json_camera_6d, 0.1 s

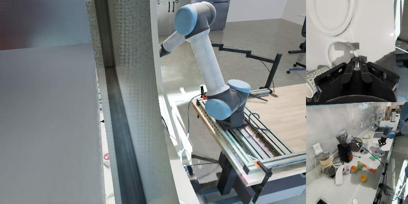R -162 -140 1421, -27 80 54, 96 18 21, 12. Camera 774, 0 -81 -58
{"arm": {"position": [-0.162, -0.140, 1.421], "rotation": [-0.067, -0.578, 0.813, 0.961, 0.183, 0.209], "gripper": 0.012}}

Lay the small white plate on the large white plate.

{"arm": {"position": [-0.166, -0.146, 1.426], "rotation": [-0.050, -0.580, 0.813, 0.961, 0.194, 0.197], "gripper": 0.000}}
